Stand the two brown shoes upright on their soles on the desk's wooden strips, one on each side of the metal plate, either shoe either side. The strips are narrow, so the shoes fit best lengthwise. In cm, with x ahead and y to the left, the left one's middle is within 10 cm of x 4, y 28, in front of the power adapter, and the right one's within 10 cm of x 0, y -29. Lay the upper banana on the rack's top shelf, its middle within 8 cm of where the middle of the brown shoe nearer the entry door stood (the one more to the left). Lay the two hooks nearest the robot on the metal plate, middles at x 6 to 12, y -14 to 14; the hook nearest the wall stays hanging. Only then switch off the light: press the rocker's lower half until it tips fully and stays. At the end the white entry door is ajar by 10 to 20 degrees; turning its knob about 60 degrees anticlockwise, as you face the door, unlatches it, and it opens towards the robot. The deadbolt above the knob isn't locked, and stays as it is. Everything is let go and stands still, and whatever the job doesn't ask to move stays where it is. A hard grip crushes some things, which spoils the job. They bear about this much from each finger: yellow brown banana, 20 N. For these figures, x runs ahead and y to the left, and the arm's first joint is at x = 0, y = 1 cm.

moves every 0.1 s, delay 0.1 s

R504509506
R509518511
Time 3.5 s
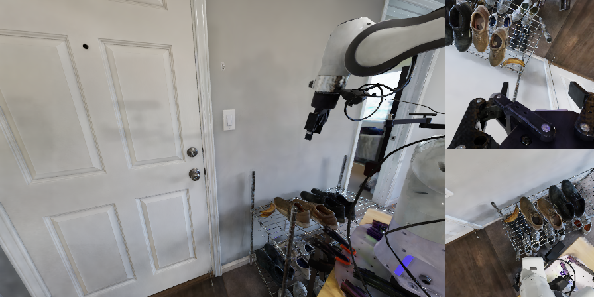C516 R588532389497597525424514437087e666475281

R512524529498503499500
R514525546496505498500
R517526564493508497500
R518526577491510496500
R522535578491509496460
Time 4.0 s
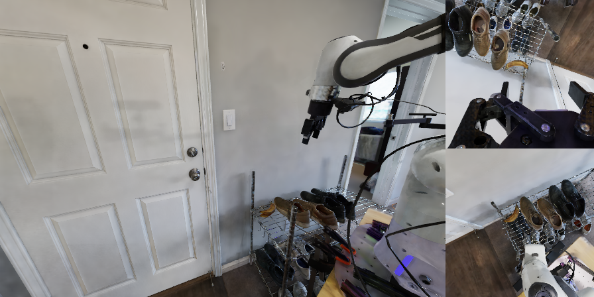C516 R593541401498598520419510442087e660468289

R526545576492507496460
R531557566493505496463
R536563557495504496473
R538567548496503497482
R540568542497503497491
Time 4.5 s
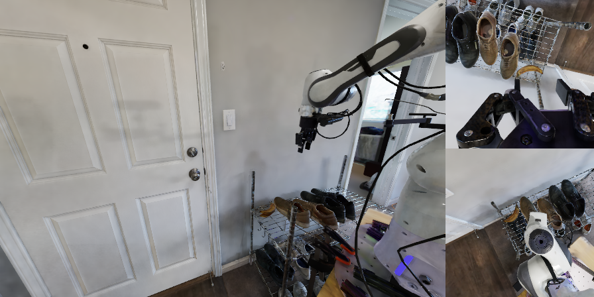C516 R603560423502599511414508449048e645455312

R541570536497502498500
R543572531497502498500
R544574527498501498500
R544576524498501498500
R543577520498501498500
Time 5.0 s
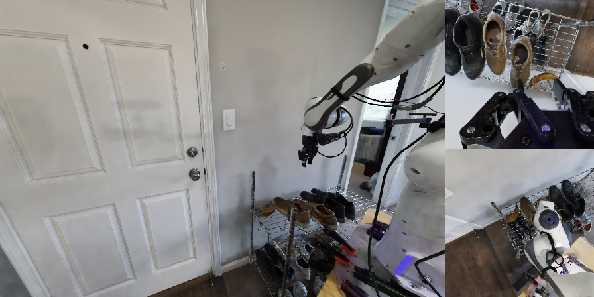C516 R619588434504600507412507453047e635454338

R542578518497502499500
R541579517497502499500
R541579518498502499500
R540581518
R538582517498501499500
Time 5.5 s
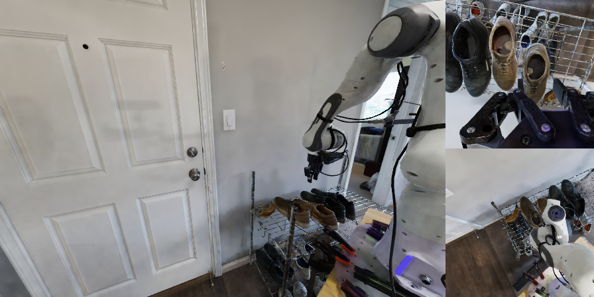C516 R631613437505600505411506455047e628461361

R529583514
R522583513
R513571511
R507558509
R503536508
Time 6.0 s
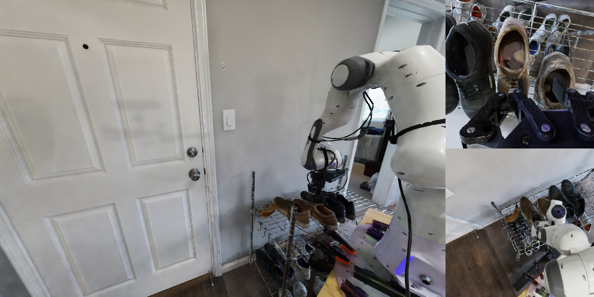C516 R640640439507600502411507455047e626475384

R501519507
R500506506
R500500505
R501498503
R501499502
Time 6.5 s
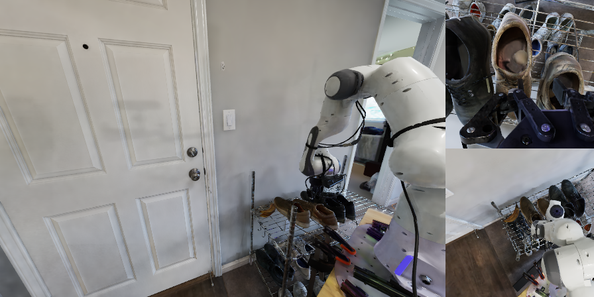C516 R640645441506600502411507455047e626481390

hold
hold
hold
hold
hold
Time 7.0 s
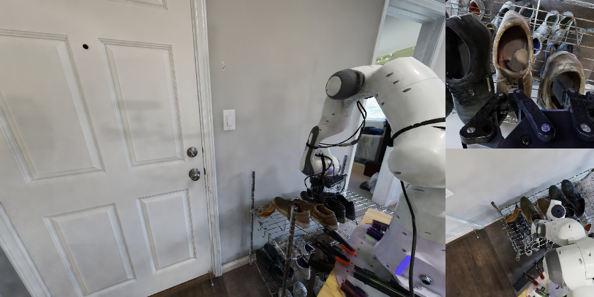C516 R640645441505600503411506455047e628482391

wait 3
R506508491
R511516483
R516531476
R518544472
R514550479
R509551487
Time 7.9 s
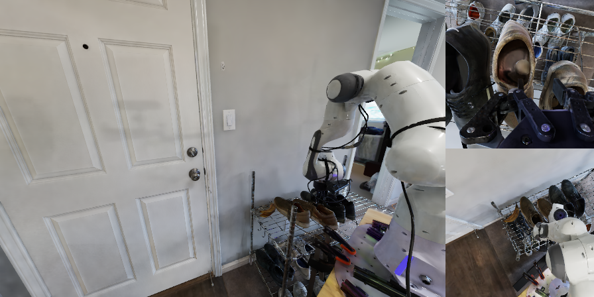C516 R645655434505600503410506456047e631488395

R504548496
R502546503
R502543506
R502542506
R502531504
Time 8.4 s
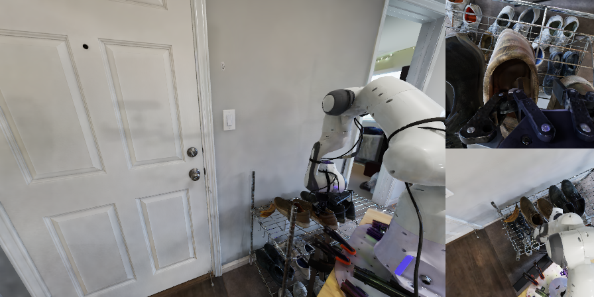C516 R646667433506600503410506456047e634499401

R502522503
R501513503
R500508503
R500505502
R500505501
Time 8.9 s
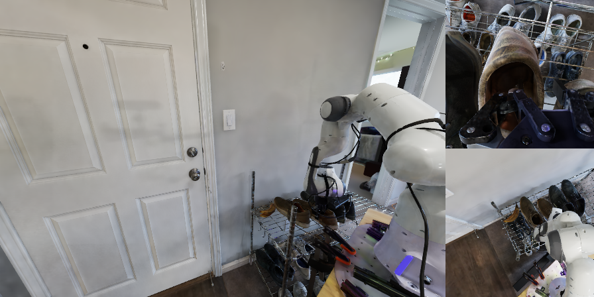C516 R646671434506600503410507456047e635504404

R500505499
R501505499
R500503499
hold
hold
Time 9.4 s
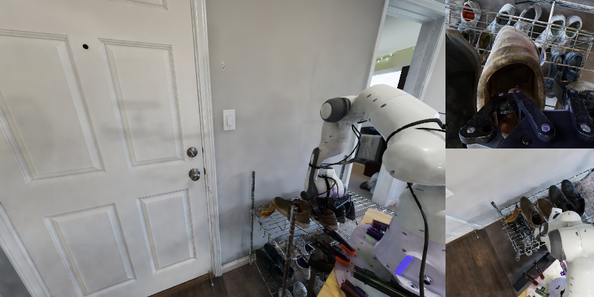C516 R647673434505600503411506455047e635505404

hold
hold
hold
hold
hold
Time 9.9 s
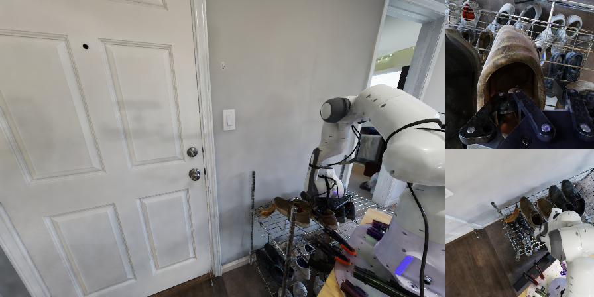C516 R646673434505600503411506455047e635505404

hold
R500499500500500500460
R500499500500500500460
R500499500500500500460
R500499500500500500464
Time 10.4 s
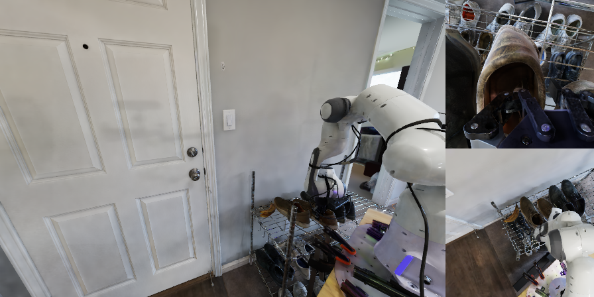C516 R646673434505600503411506455026e635505404

R500499499500500500473
R500499499500500500483
R500499499500500500490
R500499499500500500490
R500499499500500500490
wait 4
R500487499
R500475499
R497453500
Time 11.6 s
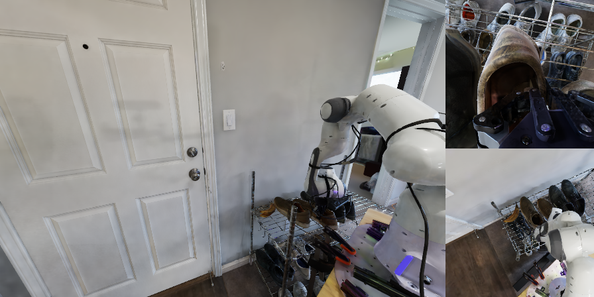C516 R646672434505600503411506455010e635502403

R493432501
R484415502
R476405500
R467402498
R460403496
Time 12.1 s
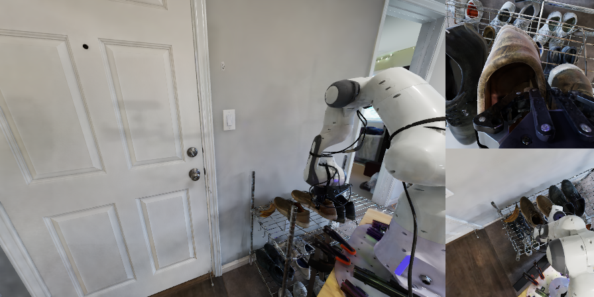C516 R641649436505600504411507455010e630485391

R453407492
R449411490
R444417486499500501490
R442420484
R439426480499499501490
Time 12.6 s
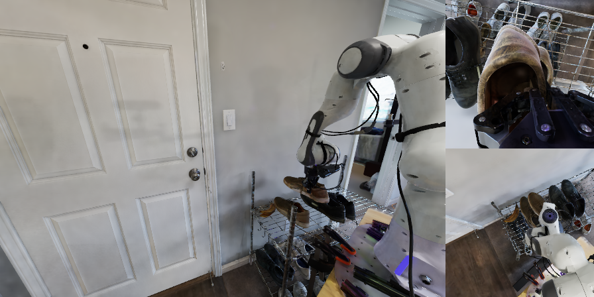C516 R622621435506600504411507454010e621464368

R437429478
R435434474
R434438472500499501490
R433443467
R432447464500498501490
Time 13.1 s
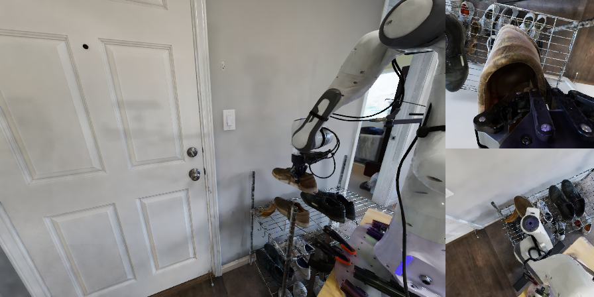C516 R597601426506600503412507452010e625455347

R432452459
R433455455500498501490
R436461449500497501490
R438465445
R441470439500498501490
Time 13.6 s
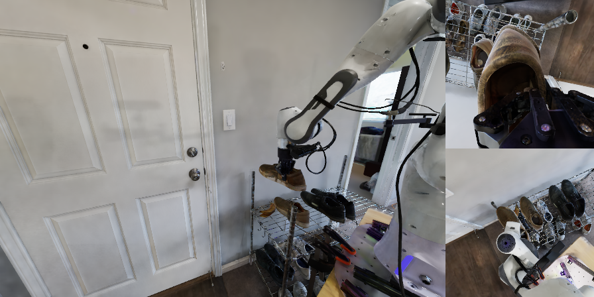C516 R573589409506600504414507449010e629453335

R443474434499498501490
R447479428
R450483424498498502490
R457487420498498502490
R462491417498498501490
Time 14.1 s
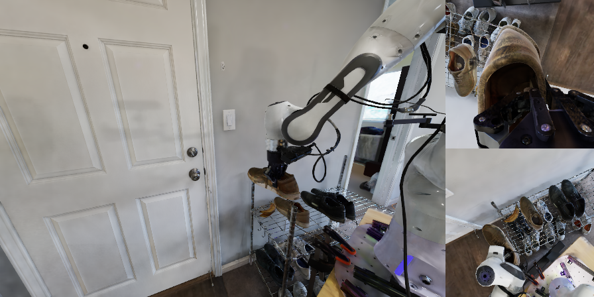C516 R553585383506600505416508446010e631452327

R470494414498498501490
R475497413
R482500412498498501490
R486503412
R492506412499498502490
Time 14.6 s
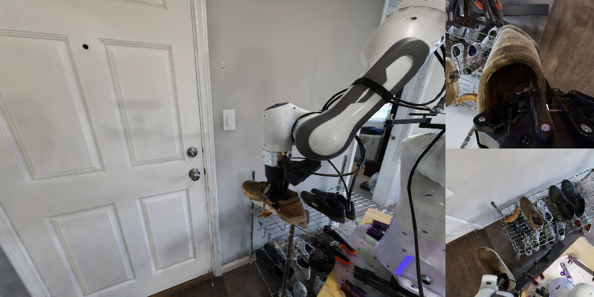C516 R546588352508600505419509443010e632452322

R496508412499498503490
R502511413499498503490
R507513413499498504490
R514514415498498503490
R519516416498498503490
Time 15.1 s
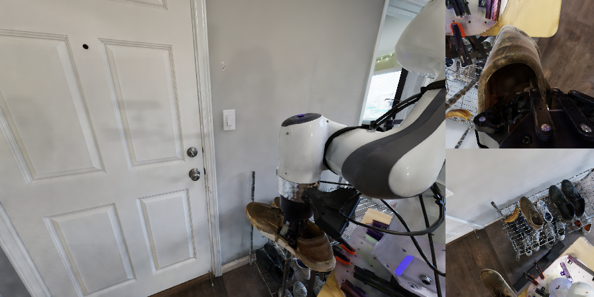C516 R549596321507600506421509439010e633453318

R525518419498498503490
R529521420498498503490
R534524422497498502490
R537527423497498501490
R534529432497499501490
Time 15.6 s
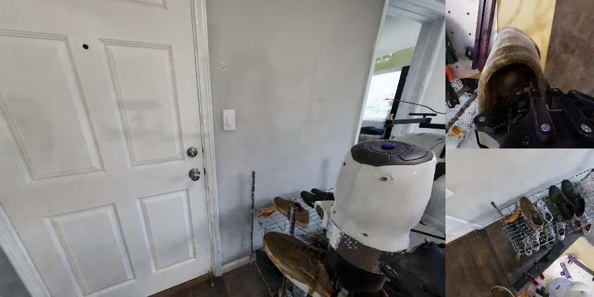C516 R562605295505600507423508436010e632453315

R529532439497500500490
R518527455496500500490
R509523467496500499490
R500517478496501499490
R495514483496501499490
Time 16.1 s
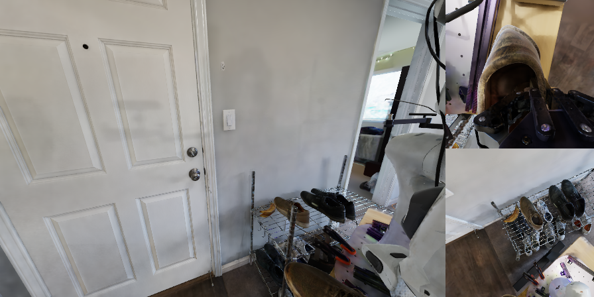C516 R572615282504600507424508435010e621454315

R493511484497501500490
R491509485497501500490
R489507486497502500490
R488506487497502500490
R488503488
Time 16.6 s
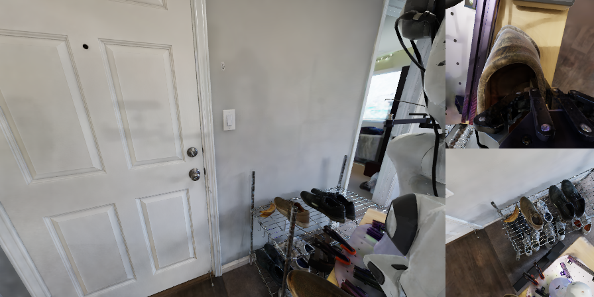C516 R574620282505600506424508435010e611456318

R489501487
R489500487
R489500487
R489500487
R489500487
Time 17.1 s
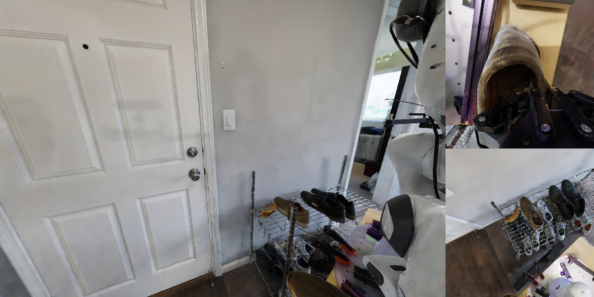C516 R573620282505600506424508435010e609457318

R489500487
R489500487
R489500487497501500538
R489500487497501500538
R489500487497501500537
R490500488498500500528
R492499490499500500520
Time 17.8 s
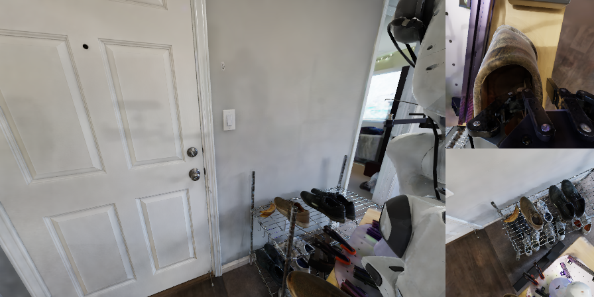C516 R572620280505600505424506436037e608457318

R495499493499500500511
R498499497
hold
R501500502
R501499502
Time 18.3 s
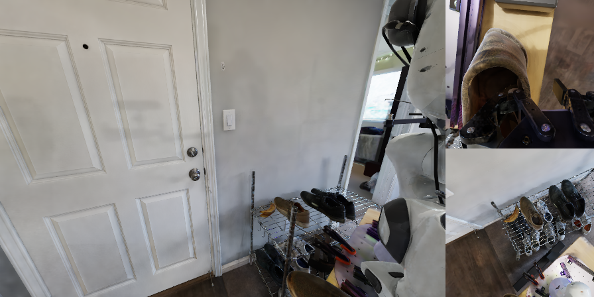C516 R570620278505600503424506436048e607457318

R501499502
R501499502
R501499502
R501499502
R501496502
R501493502
R500490502
R499487504
R498486506502498501500
R498486508502497501500
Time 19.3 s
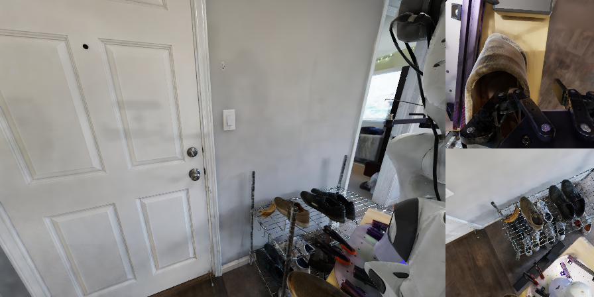C516 R571618276506600502422506438048e611456317

R497485508502497501500
R497484509502497501500
R497480508502497501500
R498476507503497501500
R499468505503497502500
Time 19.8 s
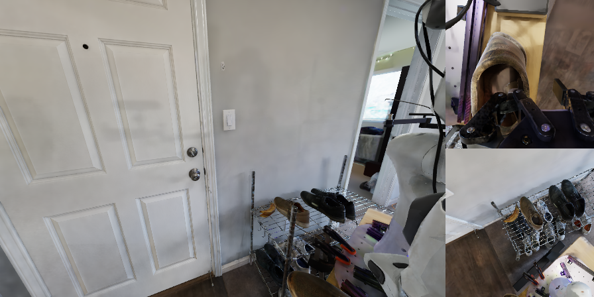C516 R571613277506600502422506438048e622455314

R498461504502497502500
R492457509502497502500
R486455515501497502500
R475465535501498502500
R466475551500499501500
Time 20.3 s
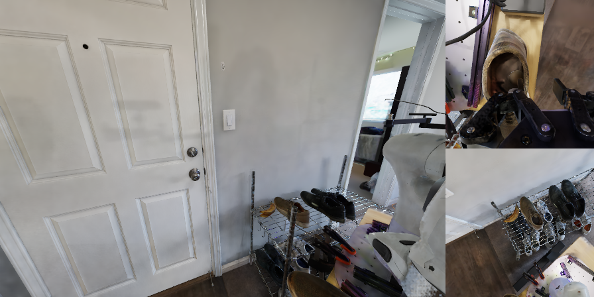C516 R568601280504600504422506437048e639454313

R461489567499501500500
R459501579
R461509586501501498500
R463514587500501498500
R465518585500501499500
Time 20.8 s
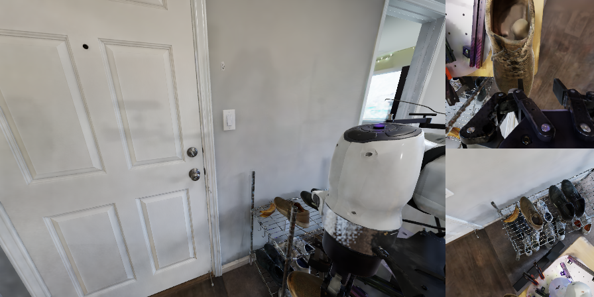C516 R554598306503600504419505441048e638454315

R466519584499501500500
R470521585498501500500
R474522586498501500500
R481523588498502500500
R486523589498502500500
